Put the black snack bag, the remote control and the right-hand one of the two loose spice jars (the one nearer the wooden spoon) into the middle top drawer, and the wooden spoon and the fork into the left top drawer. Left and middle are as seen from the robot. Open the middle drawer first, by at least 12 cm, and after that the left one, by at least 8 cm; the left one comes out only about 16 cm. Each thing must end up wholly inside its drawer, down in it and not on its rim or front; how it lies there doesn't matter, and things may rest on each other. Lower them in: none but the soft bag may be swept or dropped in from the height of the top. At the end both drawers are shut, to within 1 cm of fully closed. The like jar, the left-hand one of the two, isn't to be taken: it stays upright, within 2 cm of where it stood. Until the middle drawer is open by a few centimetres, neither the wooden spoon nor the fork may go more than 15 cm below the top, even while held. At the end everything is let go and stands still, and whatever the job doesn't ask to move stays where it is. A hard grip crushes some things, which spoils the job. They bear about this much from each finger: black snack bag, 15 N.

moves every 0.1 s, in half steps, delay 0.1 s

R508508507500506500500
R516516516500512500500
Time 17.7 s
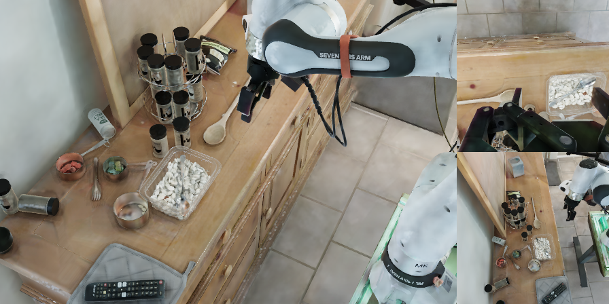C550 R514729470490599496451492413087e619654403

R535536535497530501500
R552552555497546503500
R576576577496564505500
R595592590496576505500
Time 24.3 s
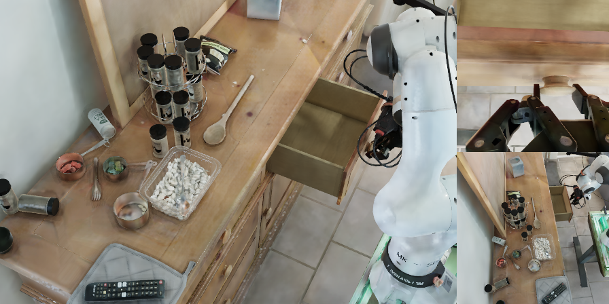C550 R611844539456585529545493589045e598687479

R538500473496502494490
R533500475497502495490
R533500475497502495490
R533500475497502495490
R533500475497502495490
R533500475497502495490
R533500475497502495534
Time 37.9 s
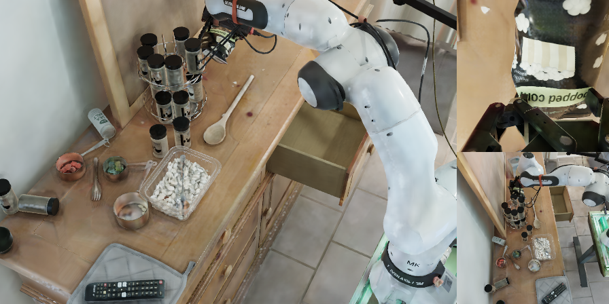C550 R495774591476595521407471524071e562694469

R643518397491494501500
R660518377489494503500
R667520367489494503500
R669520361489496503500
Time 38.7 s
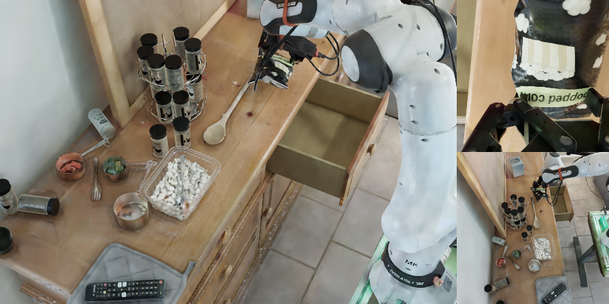C550 R540781566477597512405475520071e580668454

R663516368492496504500
R655526367492496504500
R646534367492496504500
R628568397492496506500
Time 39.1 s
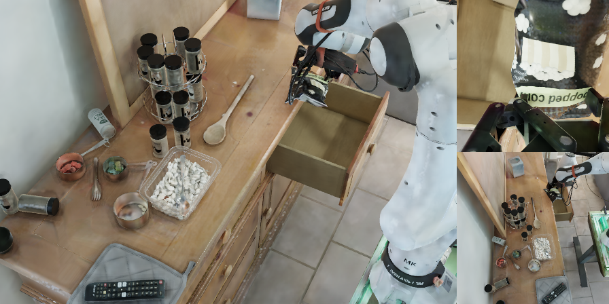C550 R563785550478597507404477517071e589661447

R616600428492496506500
R594626489494498504500
R582646539
R565660578
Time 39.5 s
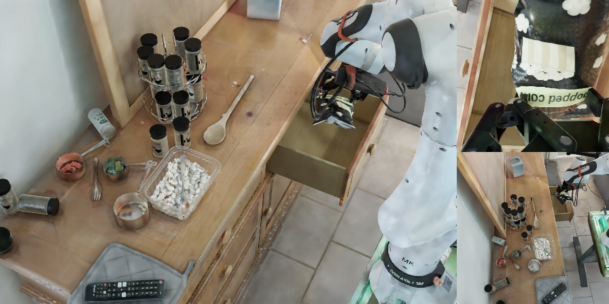C550 R579798543475597503404475515071e592663450

R553668603
R538670609
R530668609
R520662599
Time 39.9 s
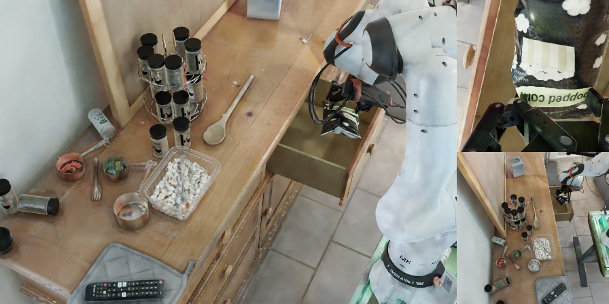C550 R585820554476597502404476515071e589676467

R513658590
R509638575
R507620561
R507594544
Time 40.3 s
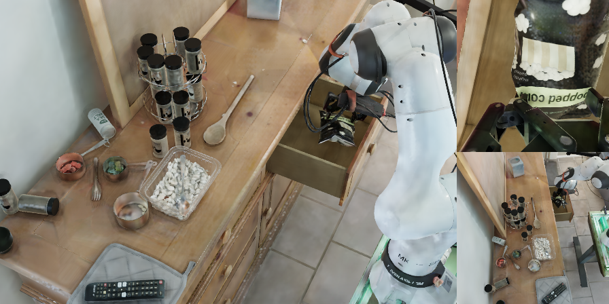C550 R586840563476597501404476515071e588692480

R506574533
R507548525
R508528520
R509514518
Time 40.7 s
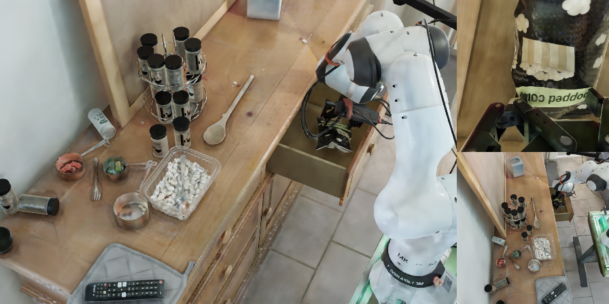C550 R586848565476597501404476515071e588700484

R508508515
R509508511
R508510509
R508510507
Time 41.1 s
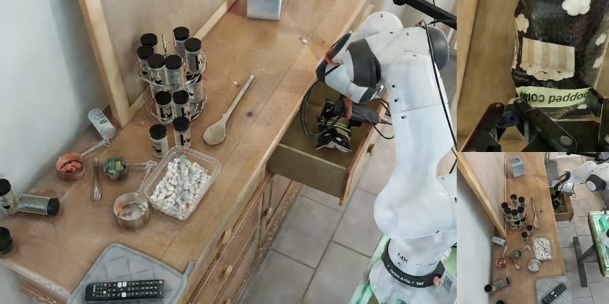C550 R586848566475597502404475516071e589701485

R507508504
R503506503
hold
hold
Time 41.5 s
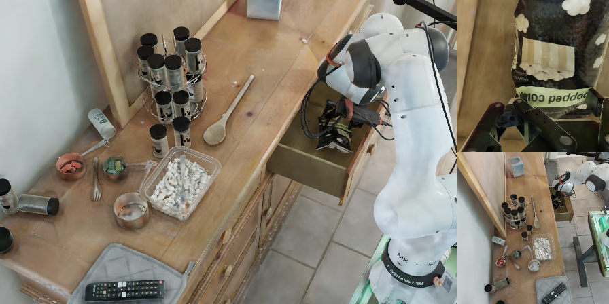C550 R587850567475597503405475516071e589702485

hold
hold
hold
R501498498501498498517
R501498498501498498517
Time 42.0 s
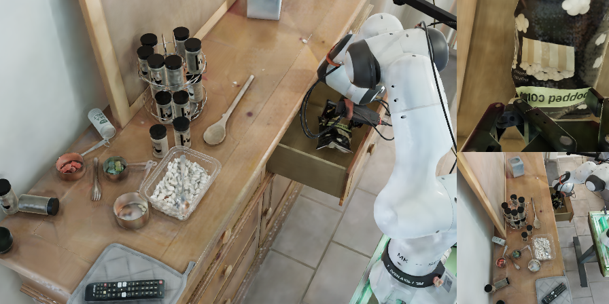C550 R587850567475597503405475516072e589702485

R499498497500500500515
R499498497500500500507
R499480491
R499464485
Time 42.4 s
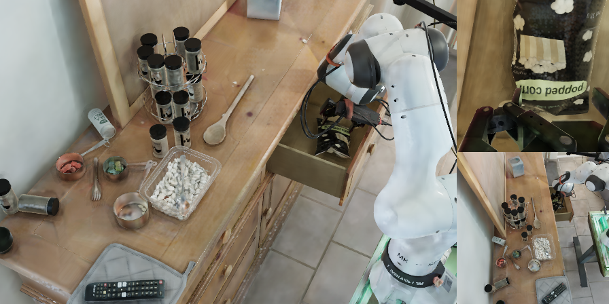C550 R587850567475597503404475516088e589701485

R497426470
R498390453
R495354431
R493330412
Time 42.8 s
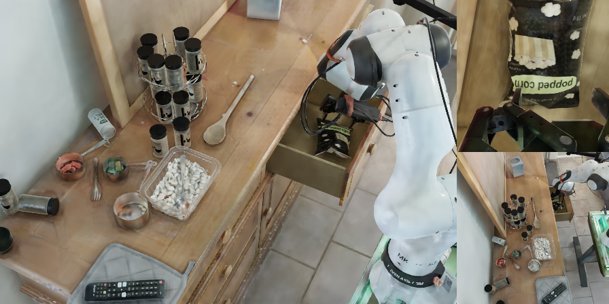C550 R586840567475597506404475515088e588694480

R480322388
R469322370492502499500
R452332356489502501500
R439342350489502501500
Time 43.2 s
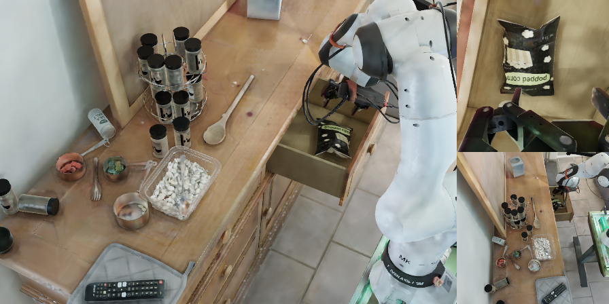C550 R582816557476597507404476514088e588676466

R417360355492506499500
R402372363492508498500
R380392377493510496500
R370406390496512494500
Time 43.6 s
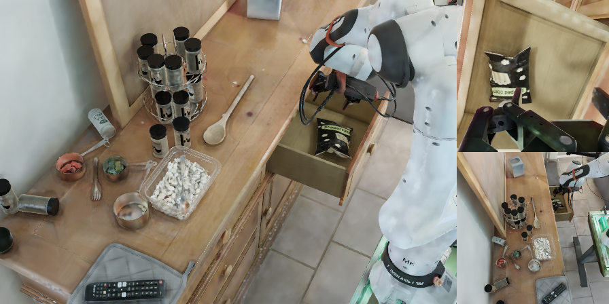C550 R566797543478597506404477516088e589662448

R363422405496514492500
R361434417497514491500
R361440423497516491500
R360442425497516489500
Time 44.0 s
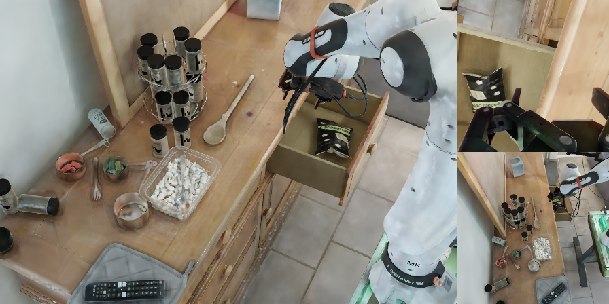C550 R542786532481598507404480520088e589657436

R365440423498518487500
R368436421496520486500
R375432417497522484495
R380428415497522482495
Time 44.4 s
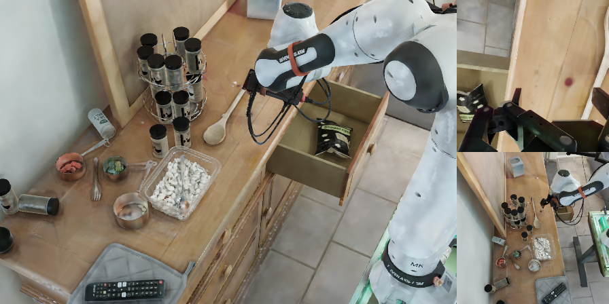C550 R519777521486599509405484527087e588655431

R391426408499524479491
R397424401499526477495
R396426407500528475491
R391428416502528475495
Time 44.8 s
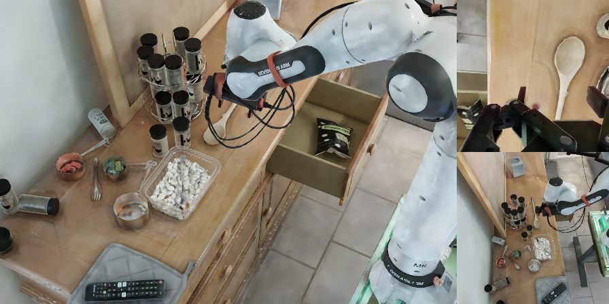C550 R498767505494599510407491536077e585655427

R378444448501524477495
R364462477502522480500
R374486512501516484500
R386504534501514484500
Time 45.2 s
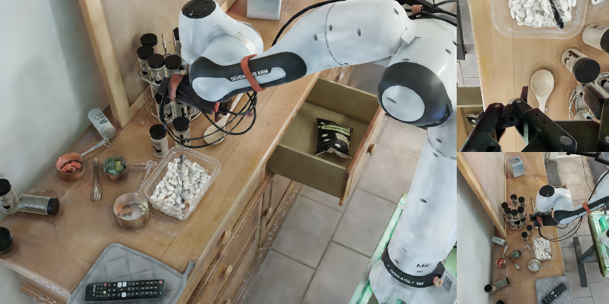C550 R478757495499599510410495543072e577658427

R419512543501510485500
R445512539500508487500
R472506529501508490500
R492498518501508490500
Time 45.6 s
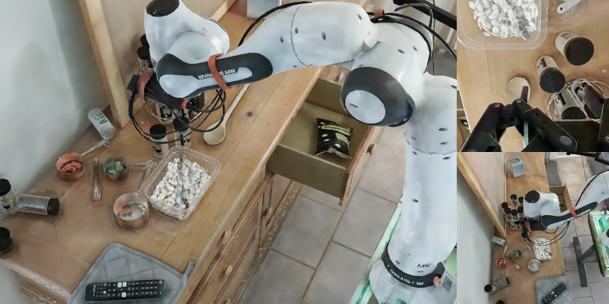C550 R466760500502599510411497545072e566663432

R503494509501506492500
R511492506501506492500
R513494504501506492500
R513496504501506492500
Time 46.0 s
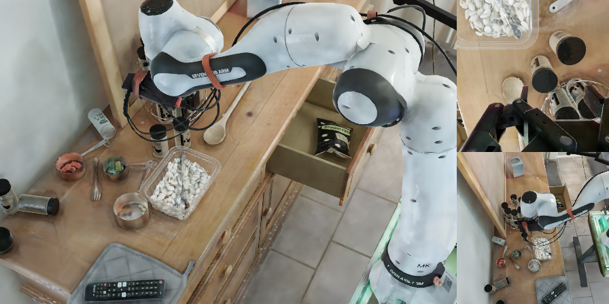C550 R466759500503599510411498545072e564665433

R511498506501504492500
R507500504502504494500
R503502503
hold
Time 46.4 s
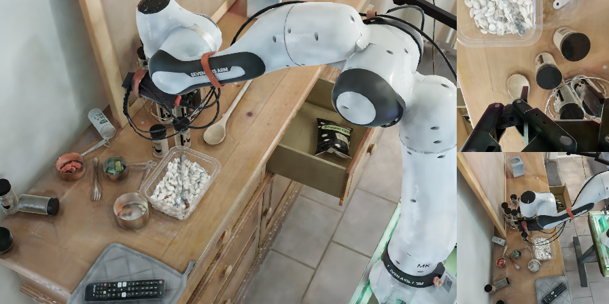C550 R467759501506599511412500547072e563665433

hold
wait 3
R502518501
R504538501
R505572504
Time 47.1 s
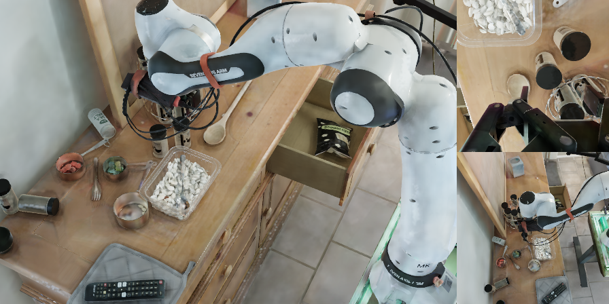C550 R467760501507599511412501548072e562666434

R506600506
R507606511
R509600511
R509578511
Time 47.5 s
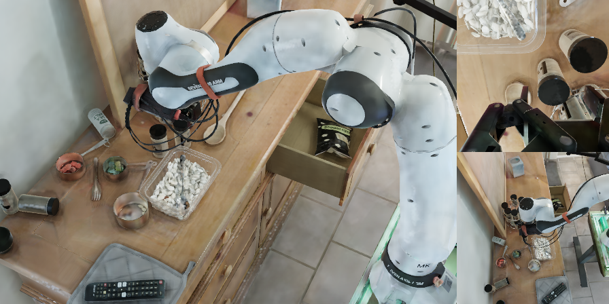C550 R467774501508599510412503547072e559669436

R507560511502500507500
R505534510502500507460
R506518508502500507460
R506508506503500505460
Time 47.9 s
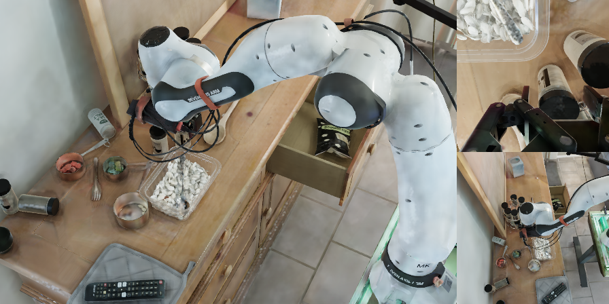C550 R468781502508599510412503547061e557671437

R506504506503500505460
R506504506503500505460
R506504506503500505460
R507504504501500504460
